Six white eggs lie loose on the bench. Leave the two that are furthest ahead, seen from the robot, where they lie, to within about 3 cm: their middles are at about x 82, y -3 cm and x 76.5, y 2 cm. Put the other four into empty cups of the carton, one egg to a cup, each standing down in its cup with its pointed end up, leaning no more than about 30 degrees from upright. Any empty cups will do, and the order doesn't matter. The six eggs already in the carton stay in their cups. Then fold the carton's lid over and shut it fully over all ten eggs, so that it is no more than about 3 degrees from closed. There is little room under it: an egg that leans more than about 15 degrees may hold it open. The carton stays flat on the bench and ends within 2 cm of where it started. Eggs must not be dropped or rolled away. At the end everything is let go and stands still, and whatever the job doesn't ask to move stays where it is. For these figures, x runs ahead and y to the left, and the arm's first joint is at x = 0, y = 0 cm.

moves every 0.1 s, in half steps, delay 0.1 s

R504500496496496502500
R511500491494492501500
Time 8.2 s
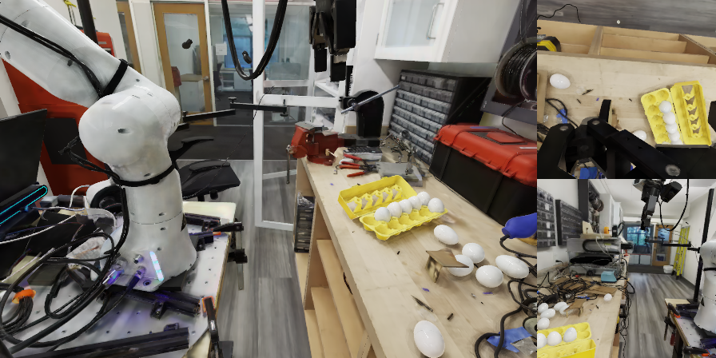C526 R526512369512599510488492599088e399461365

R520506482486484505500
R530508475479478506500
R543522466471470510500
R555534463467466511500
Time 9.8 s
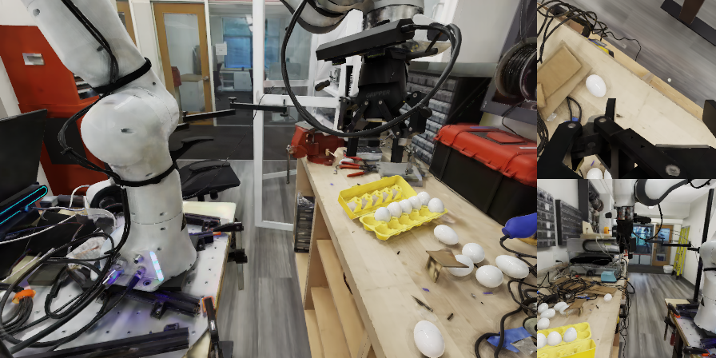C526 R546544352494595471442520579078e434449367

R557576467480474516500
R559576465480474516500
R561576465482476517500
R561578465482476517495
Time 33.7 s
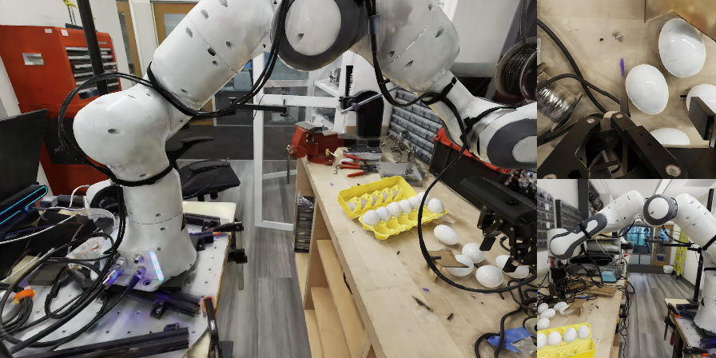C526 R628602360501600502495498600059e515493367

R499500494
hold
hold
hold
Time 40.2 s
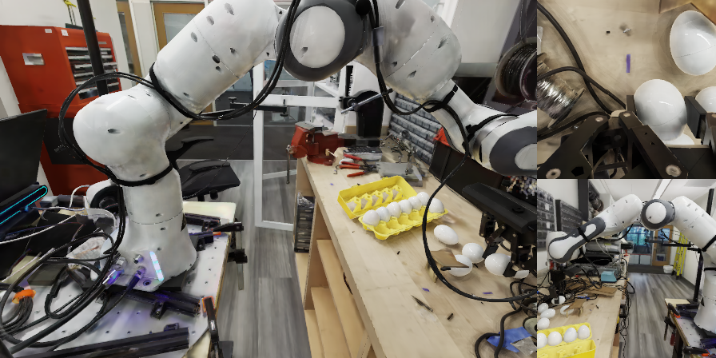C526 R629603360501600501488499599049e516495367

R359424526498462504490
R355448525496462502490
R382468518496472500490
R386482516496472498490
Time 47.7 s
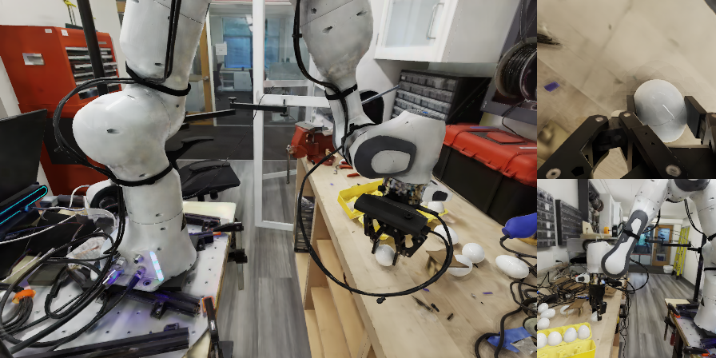C526 R575614374500600500432500573049e493466370

R496498500500500500522
R496498500500500500521
R496498500500500500512
hold
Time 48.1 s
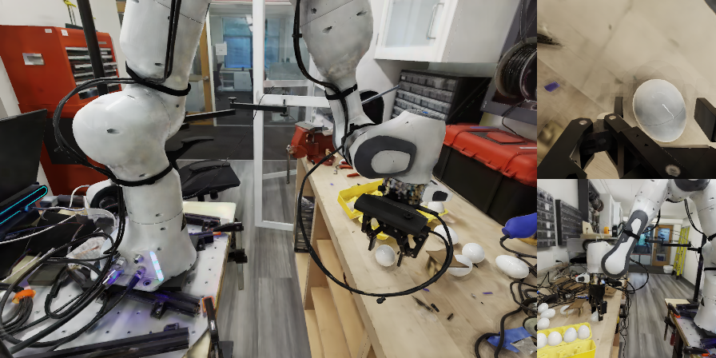C526 R575614374500600500432500573070e493466370

hold
hold
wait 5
R500494500494496503500
R500492500485490507500
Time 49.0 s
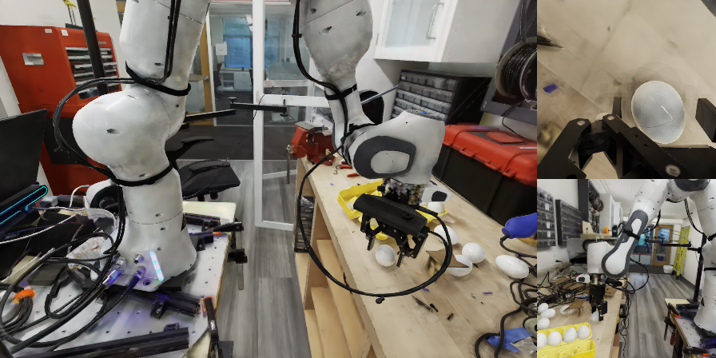C526 R574614374499600500432500573070e493466370

R502490502473484512500
R508486505467482515500
R513486507462480519500
R516488505460478521500
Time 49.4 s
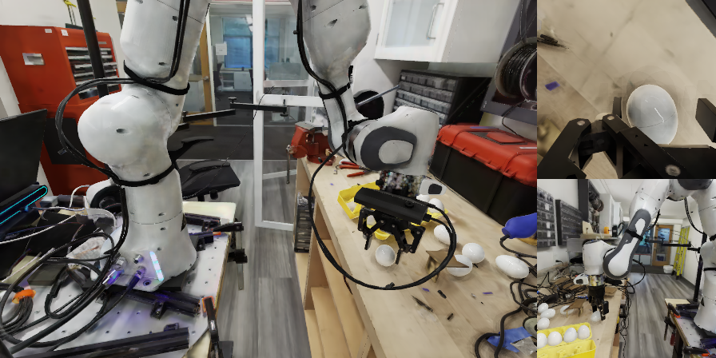C526 R572612374494599487426504567070e492466374

R518496502458478522500
R522506500458478524500
R524516500460478527500
R526524502460478527500
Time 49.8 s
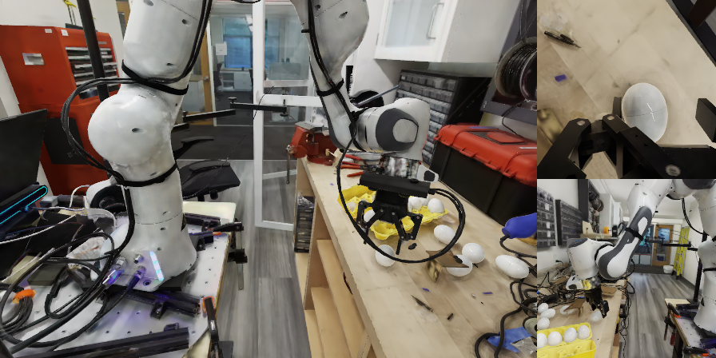C526 R571608375486593466418508556070e493467380

R526528502459478529500
R526530502459480529500
R526532504461480531500
R528534506463482531500
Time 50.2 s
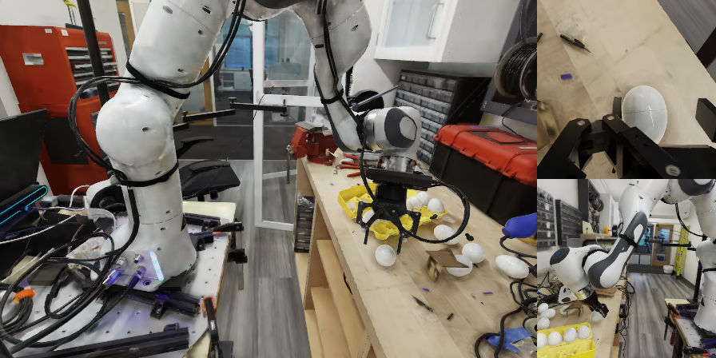C526 R571608374479581446411507545070e499474387

R526536506469484529500
R526536506474486526500
R524532504484490519500
R522528504491492513500
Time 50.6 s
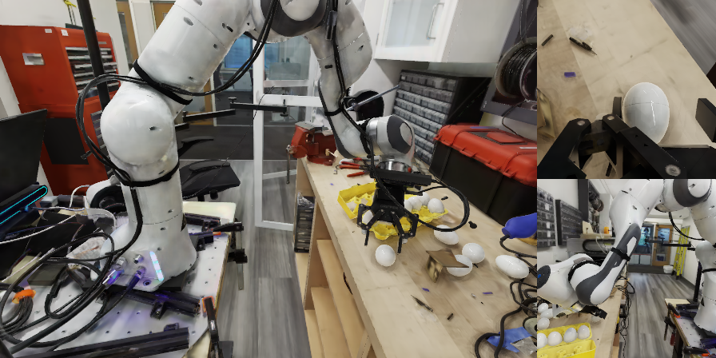C526 R572610375474568432408503539070e504483394

R518522504497496510500
R514518503499496508500
R512518503501496506500
R510520505501496506500
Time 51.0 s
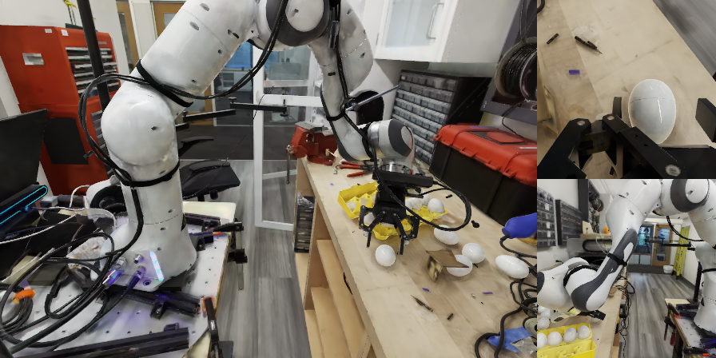C526 R574611375473566430407502537070e506486396

R508520505501498506500
R504516504
R502510504
R500504504
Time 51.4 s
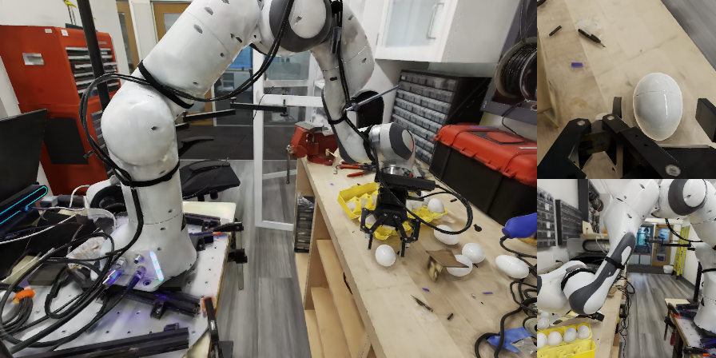C526 R575613375473565429407500536070e507488396

R498498504
R496496504
R496498504
R494498503
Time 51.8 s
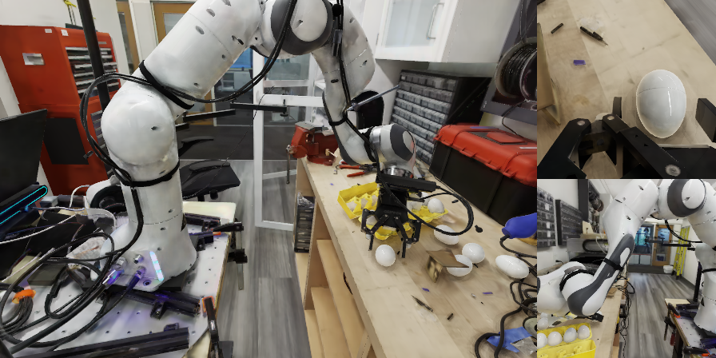C526 R575613375473565429407500536070e508489396

R494498501
R494498501
R496498500
R496498500
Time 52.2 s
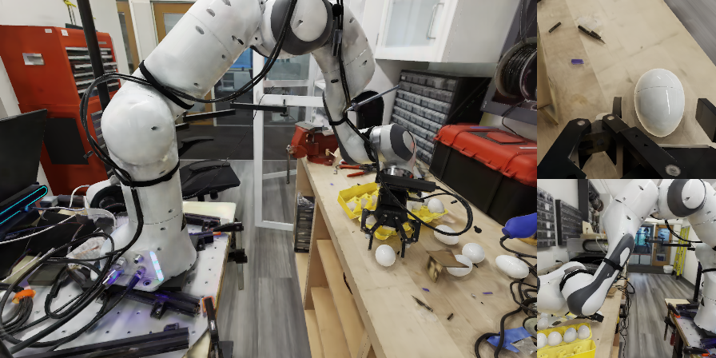C526 R575614375472565429407500536070e508489396

R496496500
R496496500
R496496500
R496498500
R496498500
R496500500
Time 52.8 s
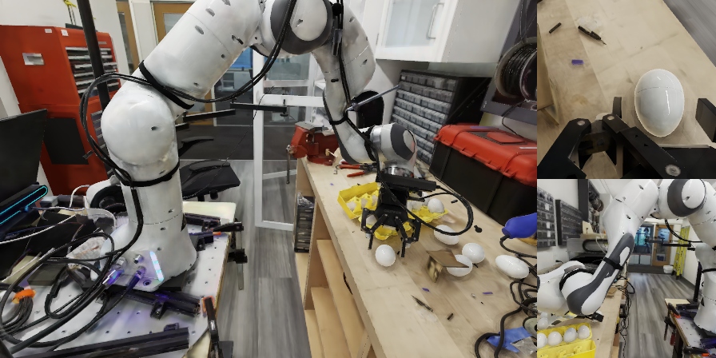C526 R575613375472565430407499537070e508489396

R496500500
hold
hold
hold
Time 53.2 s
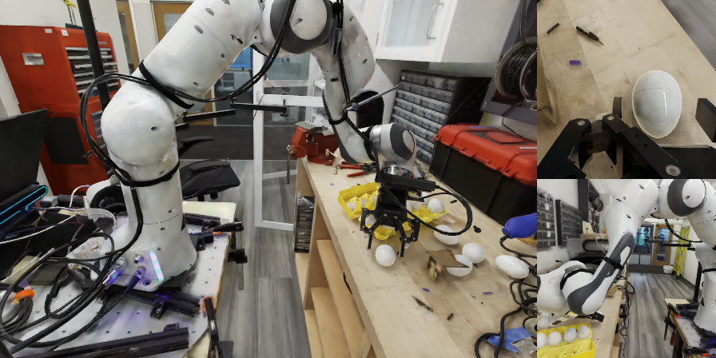C526 R574613375472565430407499537070e507489396

hold
hold
R502502500500500498460
R502502500500500498460
R502502500500500498464
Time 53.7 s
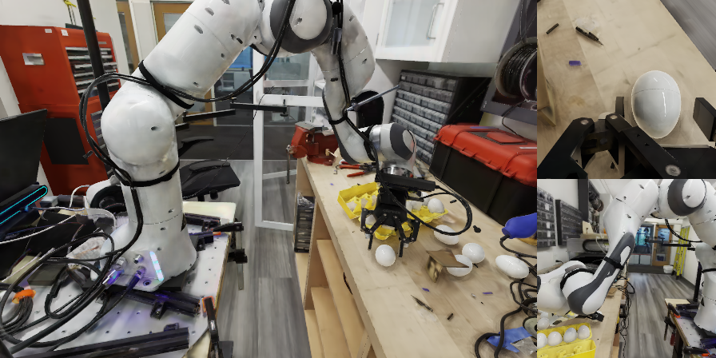C526 R574613375472565430407499537056e507489396

R502502500500500498475
R502502500500500498485
R502502500500500498486
R502502500500500498486
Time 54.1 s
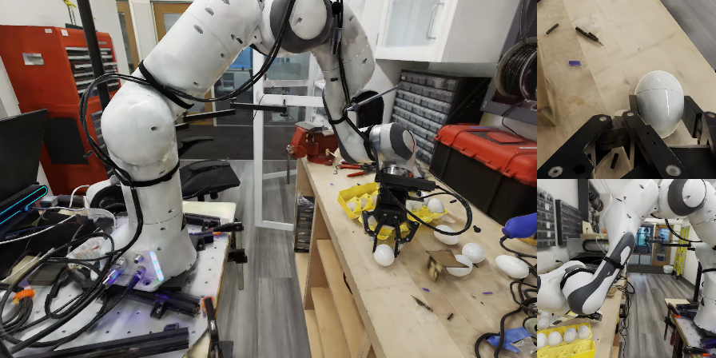C526 R574613375472565430407499537044e507489396

R502502500500500498486
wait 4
R502492500504498500490
R502480500510498499490
R504466504522498500490
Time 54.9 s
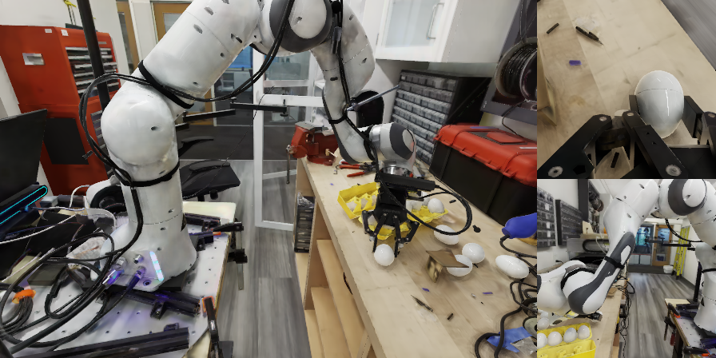C526 R575613376473567431407500537044e507487395

R503452508532496501490
R505444516544494502490
R504442520552494503490
R504446526556492501490
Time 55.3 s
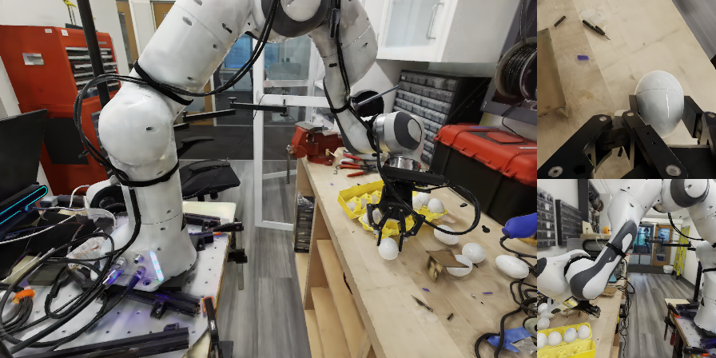C526 R577608377475576441406496535044e504481391

R506454529556490501490
R507464533556488499490
R507472537556488499490
R509478539556488499490
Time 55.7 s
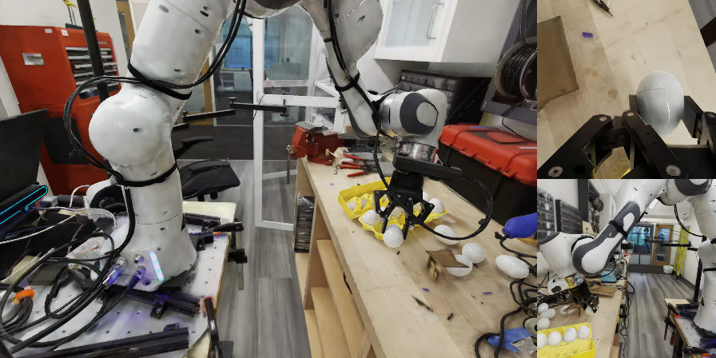C526 R580601381478590463405489530044e498472382

R513482539556486497490
R515486539557486495490
R516488542555486495490
R518490542555486493490
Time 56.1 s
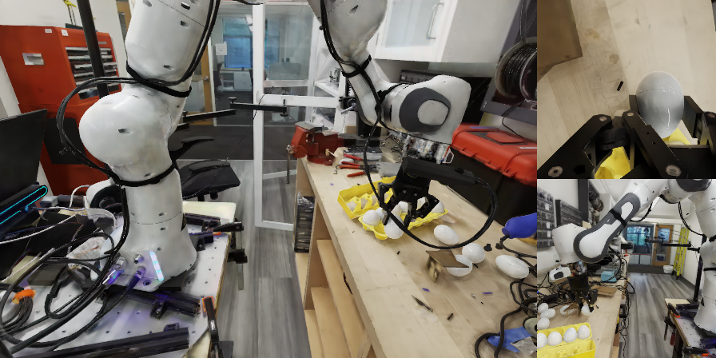C526 R582599387482598489404484523044e495468375

R520492544555486491490
R520494544555484489490
R520496544555484489490
R522498544555484487490
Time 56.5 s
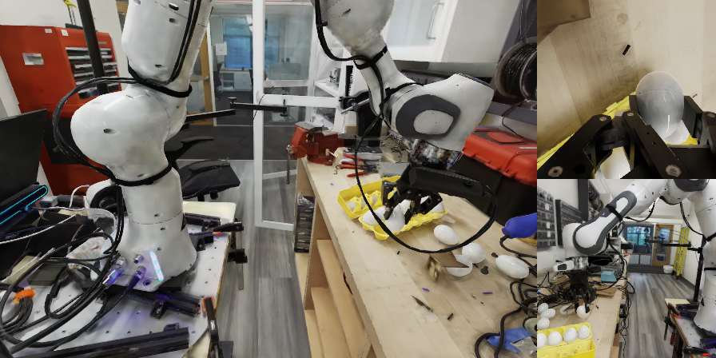C526 R585597393486598516402484514044e495467369

R524500544555486487490
R528506545556486485490
R530512543556486485490
R527514535541488488490
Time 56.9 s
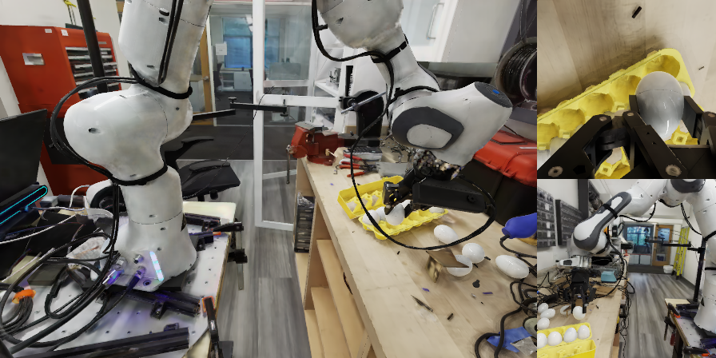C526 R587596398491591540401487506044e495468363

R527516533539490487490
R529512533535492487490
R531510537537492487490
R530508529531492489490
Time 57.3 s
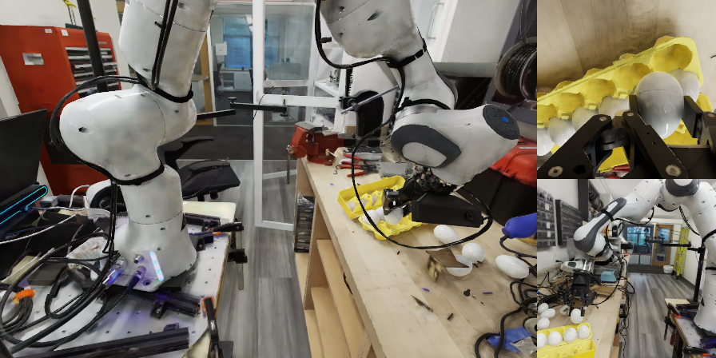C526 R587598401494583555400491501044e497470358

R530510527529492489490
R530510525531492489490
R530510527531494489490
R528508523525494490490
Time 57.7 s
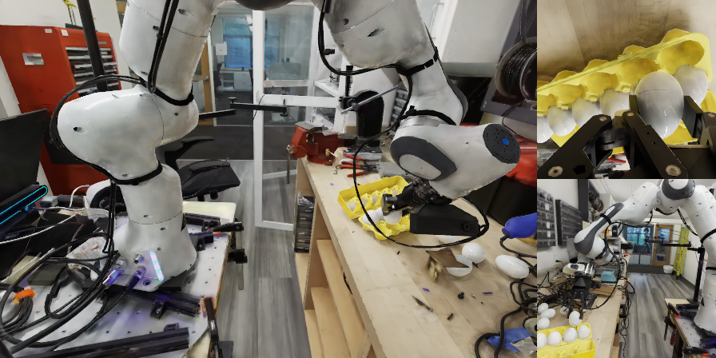C526 R588599403496577563400495499044e499473354

R526504518519494492490
R527498516515494493490
R527494516512496495490
R525492516510496495490
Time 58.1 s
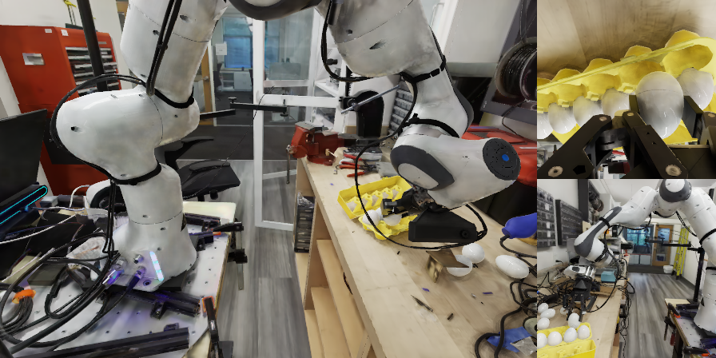C526 R589601404497574567400497498044e500475352

R523494514510496495490
R517496512510496497490
R511500507508496499490
R506500505
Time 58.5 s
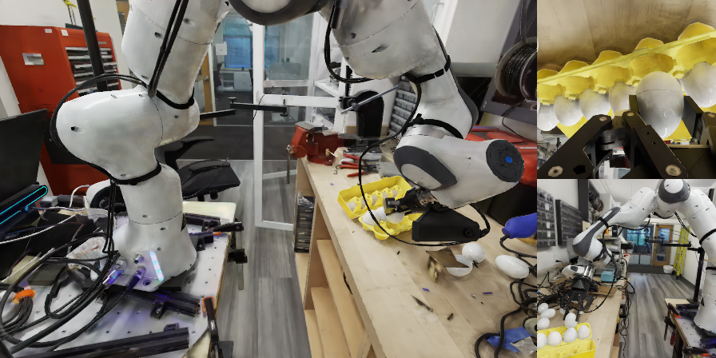C526 R591600405498572569400499497044e501476351

hold
hold
R496498500
R496498500
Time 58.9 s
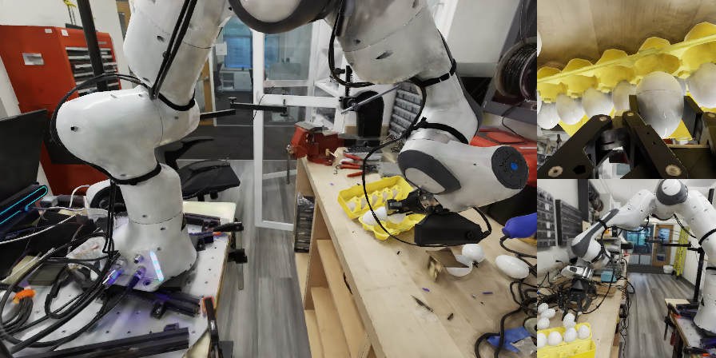C526 R592600406497570571400500496044e502478350

R496498500
R496498500
R496498498
R496498498
R496498498
R496498498
R496498498
R496498498
R496498498
R496498498
R494500497
R494500497
R494502497
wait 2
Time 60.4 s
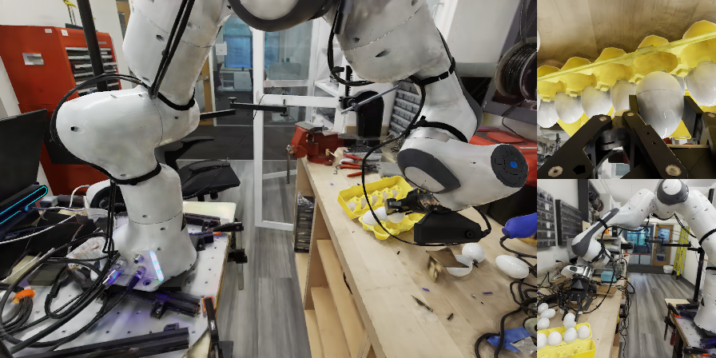C526 R592600406497571571400500496044e502478351

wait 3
R502506500
R502512498
R502518498
R504524496498502498490
R504528496
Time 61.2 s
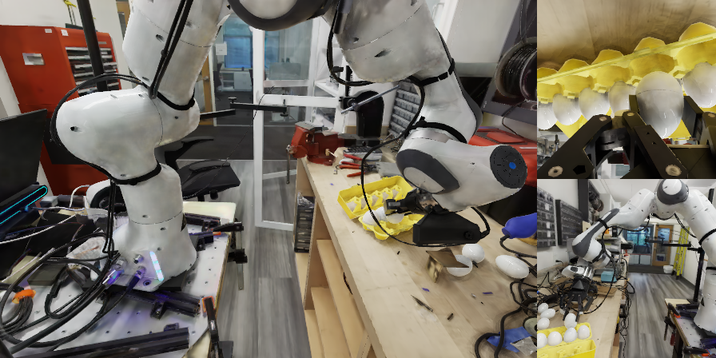C526 R591600405497571571400499496044e502477350

R508528499
R510532501
R512534501
R512538501501500494490
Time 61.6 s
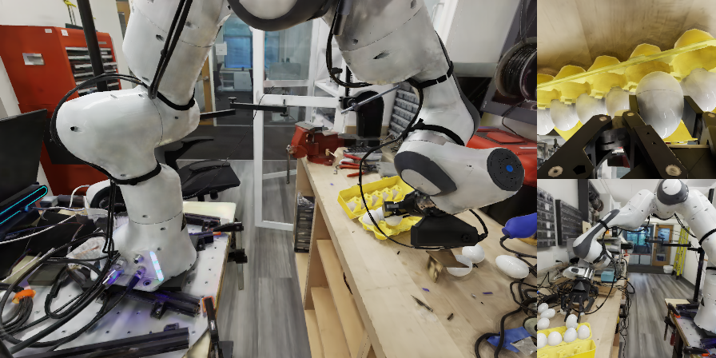C526 R590602405497571570400498497044e502478350

R514540501501500494490
R514534501501500494490
R514532503
R514532503
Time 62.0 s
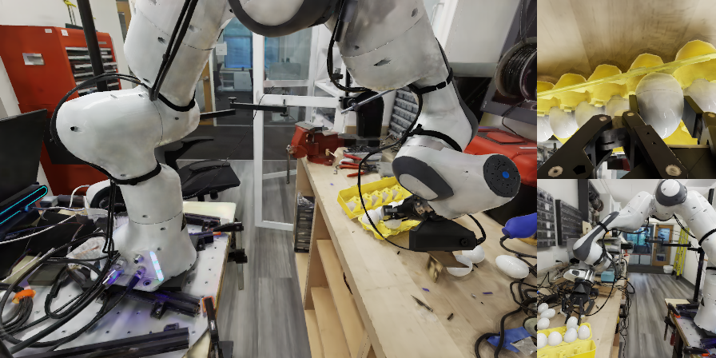C526 R590604404497571570400499497044e503479350

R514530503
R514528503
R514526503
R516522503
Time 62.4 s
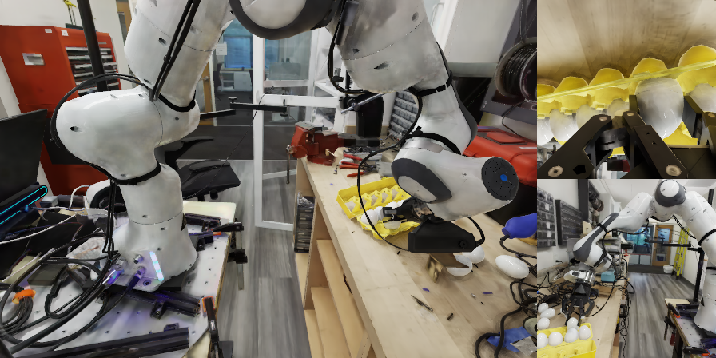C526 R590606404497571570400499497044e503480350

R514520503
R514512505
R512504505
R510500503
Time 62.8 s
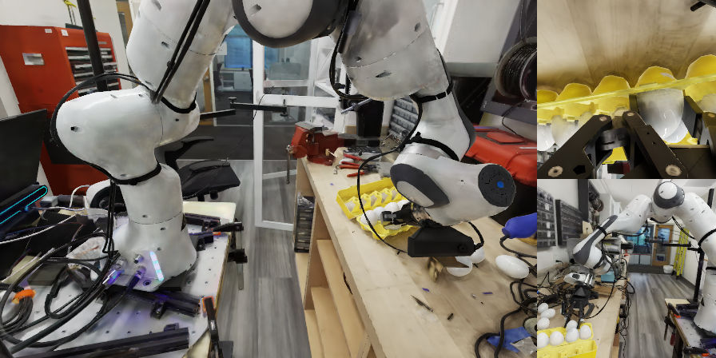C526 R591608405498571570400501497044e505481349

R504500502
hold
hold
hold
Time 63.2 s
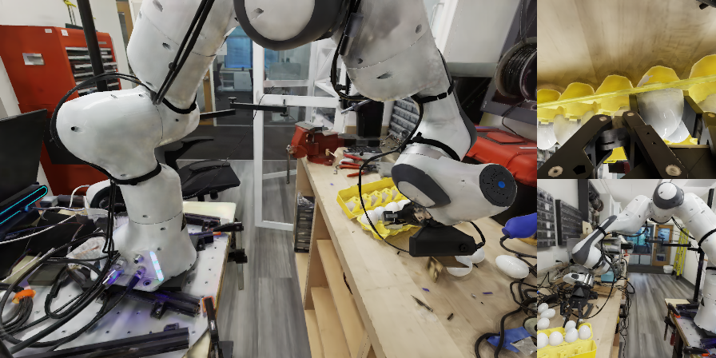C526 R592608405499571570400501497044e505482349

R500500500500500500514
R500500500500500500511
R500500500500500500511
hold
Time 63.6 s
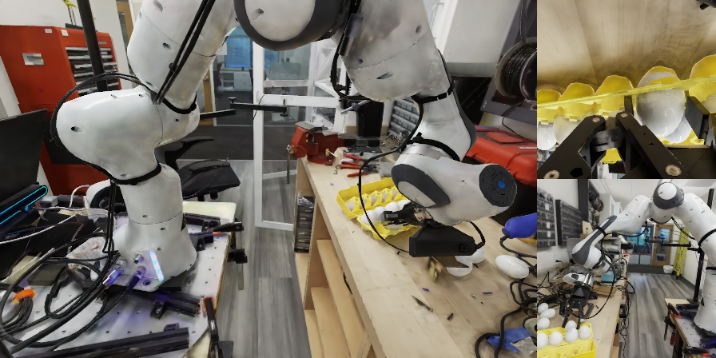C526 R592608405499571570400501497054e505482349

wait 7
R498488496498504504500
R499478492495506508500
R501464484490514517500
R502450478486518525500
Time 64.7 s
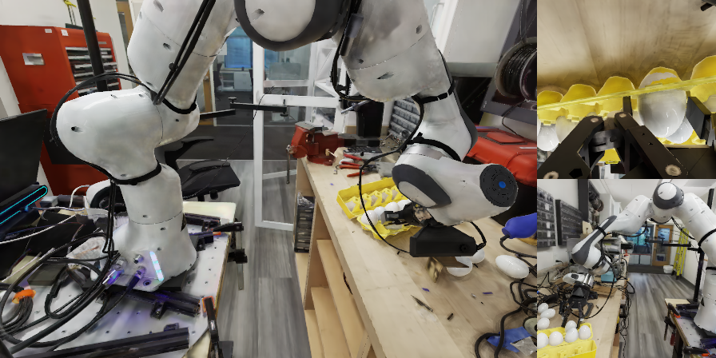C526 R593608404499572570400499500055e505481350

R504440472479524532500
R503436468477528538500
R505442464474530540500
R505450462472532542500
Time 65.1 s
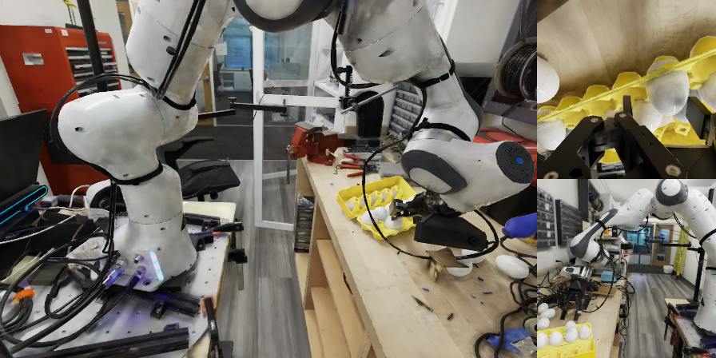C526 R596601401499576565402488513055e503478354

R505460460472534542500
R507468461472536542500
R511474461472536540500
R514478459471538538500
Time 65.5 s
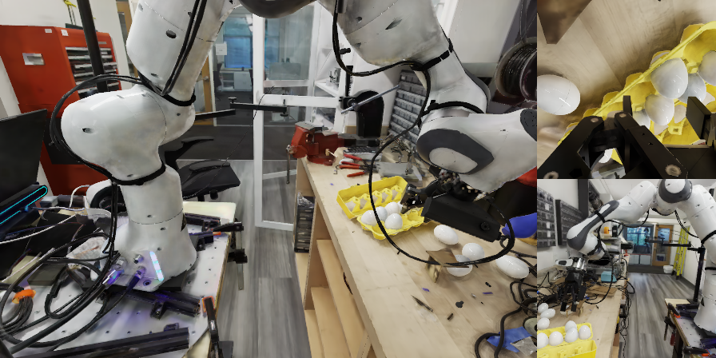C526 R599596396495583555409473532055e502475358

R516482459471538538500
R518484459471540536500
R520488460469540535500
R522494460469542533500
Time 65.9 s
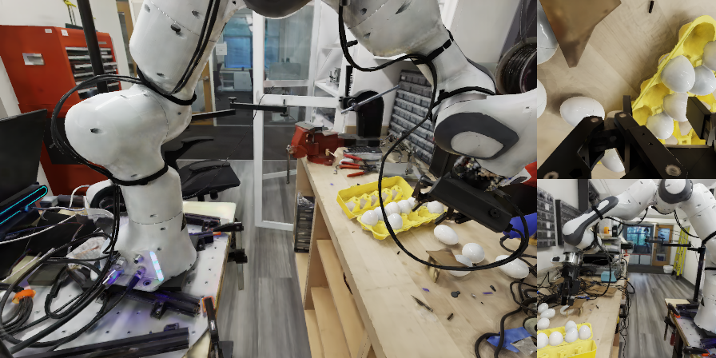C526 R603592390492589546423466553055e503476362

R524502460469542533505
R526508458469542531505
R528512458467544531500
R530514456467544529500
